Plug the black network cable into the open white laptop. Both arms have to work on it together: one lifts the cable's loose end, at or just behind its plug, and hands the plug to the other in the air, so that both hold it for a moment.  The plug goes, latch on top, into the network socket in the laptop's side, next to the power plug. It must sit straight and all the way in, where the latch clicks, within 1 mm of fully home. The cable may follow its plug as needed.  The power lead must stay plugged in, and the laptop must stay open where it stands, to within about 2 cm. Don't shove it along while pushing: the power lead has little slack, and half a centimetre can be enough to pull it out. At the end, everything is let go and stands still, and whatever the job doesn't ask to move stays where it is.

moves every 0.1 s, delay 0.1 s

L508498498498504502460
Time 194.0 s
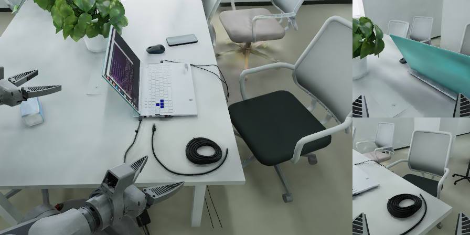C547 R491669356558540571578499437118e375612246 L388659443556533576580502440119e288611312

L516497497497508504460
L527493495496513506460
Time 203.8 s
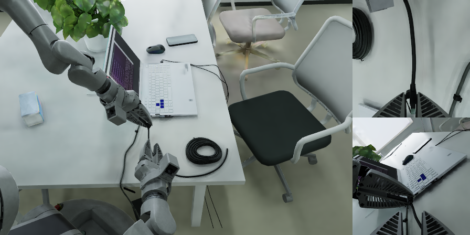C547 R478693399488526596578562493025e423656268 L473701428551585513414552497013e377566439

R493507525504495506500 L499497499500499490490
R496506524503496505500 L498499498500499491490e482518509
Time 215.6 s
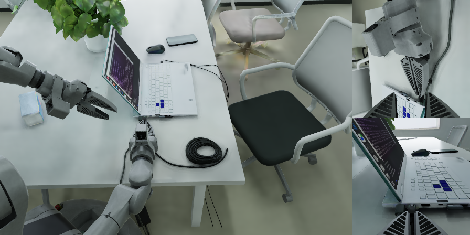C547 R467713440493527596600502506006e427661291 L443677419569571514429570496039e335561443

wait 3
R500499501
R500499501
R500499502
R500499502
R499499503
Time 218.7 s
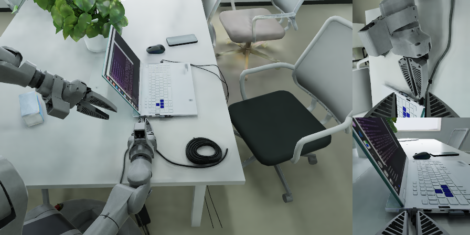C547 R467709439493527596600500507010e427661288 L443677419569571514429570496039e335561443

R504492463
R503492466
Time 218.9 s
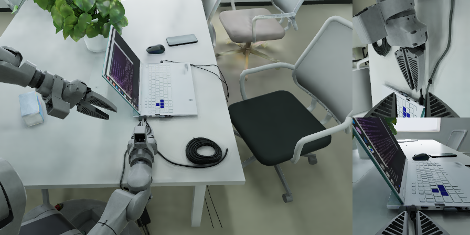C547 R468707433493527596600500507010e426660283 L443677419569571514429570496039e335561443

R503493471
R503497481
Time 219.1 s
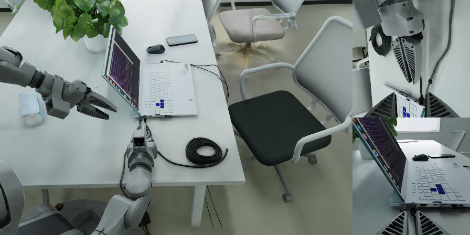C547 R468705427493527596600500507010e425659278 L443677419569571514429570496039e335561443

R503489479
R504477474
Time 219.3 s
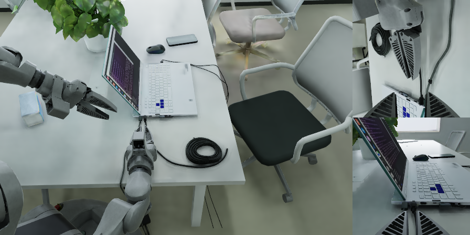C547 R468703424493527596600500507010e424658274 L443677419569571514429570496039e335561443

R502485480
R501498490
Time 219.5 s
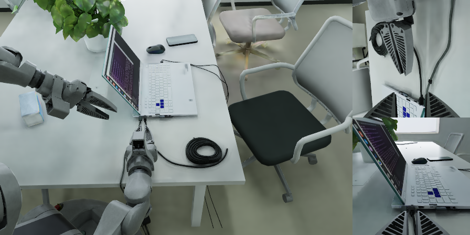C547 R468698420493527596600500507010e423657271 L443677419569571514429570496039e335561443

R502503495
R503502496
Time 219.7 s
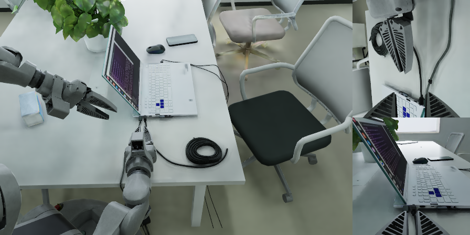C547 R468698419493527596600500507010e423657270 L443677419569571514429570496039e335561443

R504502496
R504501497
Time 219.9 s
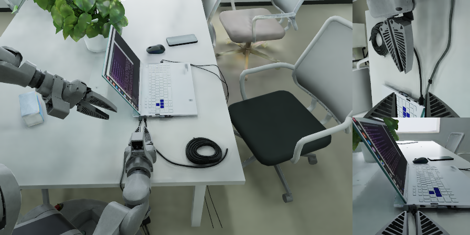C547 R468698419493527596600500507010e423657270 L443677419569571514429570496039e335561443

R502501498
R501501498
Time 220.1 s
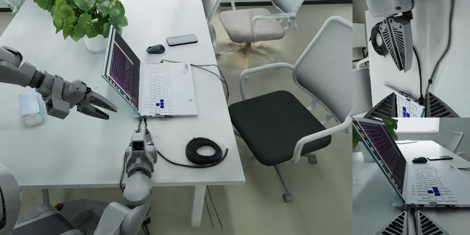C547 R469698419493527596600501507010e423657269 L443677419569571514429570496039e335561443

hold
hold
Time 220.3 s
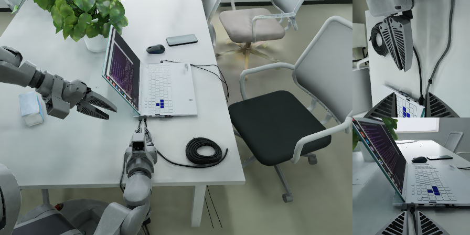C547 R469698418493528596600501507010e423657269 L443677419569571514429570496039e335561443

hold
hold
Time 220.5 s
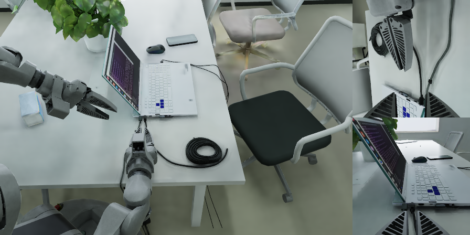C547 R469698418493528596600501507010e423657269 L443677419569571514429570496039e335561443

hold
hold
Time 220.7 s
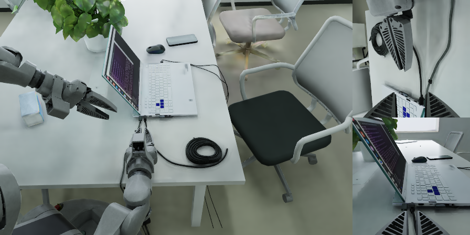C547 R469698418493528596600501507010e423657269 L443677419569571514429570496039e335561443

hold
hold
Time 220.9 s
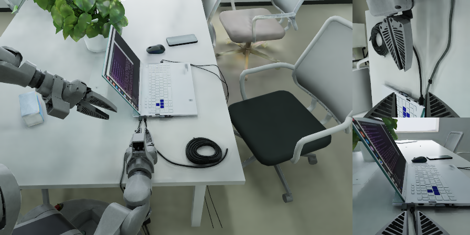C547 R469698418493528596600501507010e423657269 L443677419569571514429570496039e335561443

hold
hold
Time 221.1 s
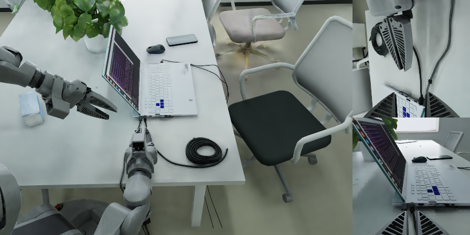C547 R469698418493528596600501507010e423657269 L443677419569571514429570496039e335561443

hold
hold
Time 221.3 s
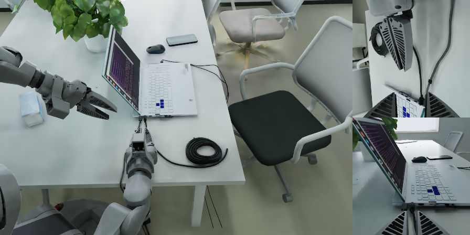C547 R469698418493528596600501507010e423657269 L443677419569571514429570496039e335561443

hold
hold
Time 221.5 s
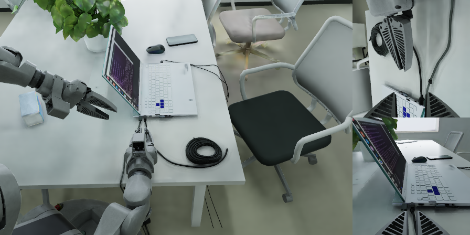C547 R469698418493528596600501507010e423657269 L443677419569571514429570496039e335561443

done
